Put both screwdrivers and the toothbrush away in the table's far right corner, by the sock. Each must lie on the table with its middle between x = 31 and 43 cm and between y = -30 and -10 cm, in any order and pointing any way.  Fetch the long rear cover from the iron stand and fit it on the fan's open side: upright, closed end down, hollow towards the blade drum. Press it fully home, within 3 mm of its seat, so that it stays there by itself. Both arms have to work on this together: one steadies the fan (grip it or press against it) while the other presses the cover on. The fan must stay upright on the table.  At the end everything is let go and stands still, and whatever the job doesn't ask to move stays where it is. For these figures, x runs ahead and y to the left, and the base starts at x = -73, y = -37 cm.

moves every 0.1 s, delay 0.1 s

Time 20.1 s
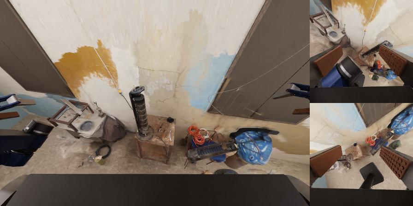C545 R614574324496582556575540447075 L375578323507567574583455533075 E500545

B518506507
B518506507
B518506507
B518507507
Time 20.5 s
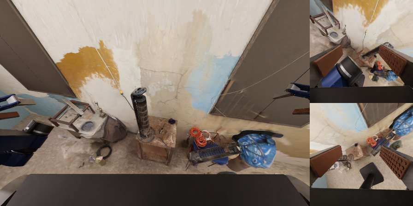C544 R616572325496582556575540447075 L377575323506567574583455533075 E500545

B518507507
B518507507
B518507507
B518507506
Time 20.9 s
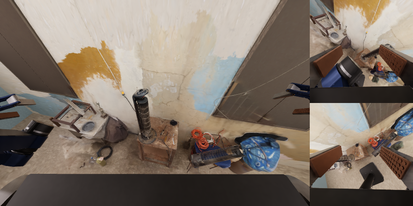C545 R619569320496582556575540447075 L380573319506567574583455533075 E500545

B518507506
B518507507
B518506507
B517506507
